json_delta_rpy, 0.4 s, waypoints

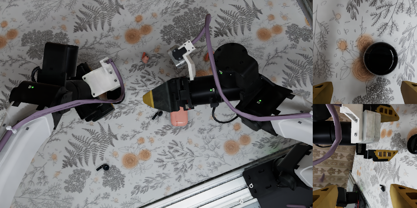R 262 -52 161, 29 91 -30, 20 -37 -91, 56. L 345 55 58, 16 -39 -91, -98 -18 -9, 73. Camera 133 -6 762, 18 -8 -98, -36 -93 1

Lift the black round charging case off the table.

{"right": {"position": {"x": 0.0, "y": 0.1, "z": -0.7}, "rotation": {"roll": 0.0, "pitch": 0.2, "yaw": 0.1}}, "left": {"position": {"x": -12.1, "y": -11.5, "z": -10.7}, "rotation": {"roll": 0.8, "pitch": 4.9, "yaw": -7.5}, "grip": 0.77}}
